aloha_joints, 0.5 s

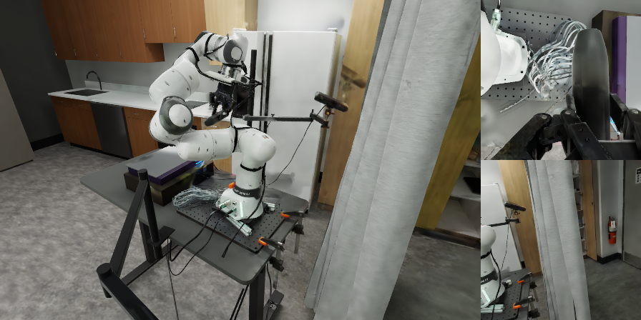R joints 68 -83 29 -144 43 50 -3, 70 221 430, -28 18 -94, -7 98 21, 40. Camera -782 -490 727, 74 51 -43, 57 -82 0
[1.189, -1.441, 0.500, -2.517, 0.750, 0.875, -0.051, 0.45]

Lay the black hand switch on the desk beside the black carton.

[1.118, -1.198, 1.038, -2.376, 0.971, 1.093, -0.470, 0.00]
